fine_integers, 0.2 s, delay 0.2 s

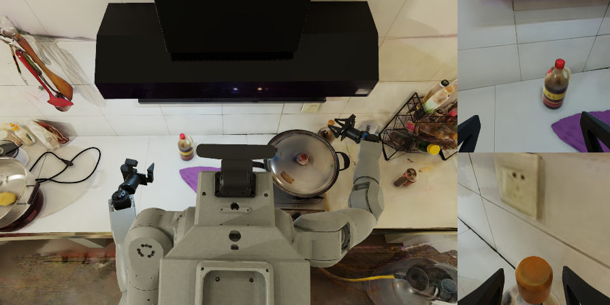R 697 -516 234, 69 68 -24, 70 -71 0, 53. L 380 406 353, 93 -15 -35, -16 -99 -1, 89. Camera -155 4 1459, 48 2 -88, 3 -100 -1
69703,-51593,23358,-20042,-8185,-15656,5250,37992,40633,35326,25008,-2121,17463,8897

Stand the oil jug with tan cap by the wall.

70435,-51036,23223,-20085,-8120,-15712,0,38055,40910,35489,24992,-2069,17522,8897
